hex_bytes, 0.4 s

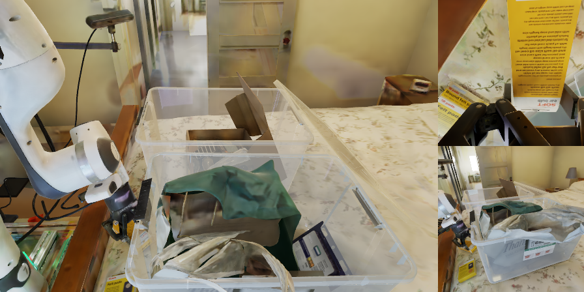R -223 678 550, 33 91 -27, 71 -5 70, 56. Camera 661, 0 56 83, 100 0 0

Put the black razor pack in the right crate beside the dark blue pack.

73B85642084287F7D15E0
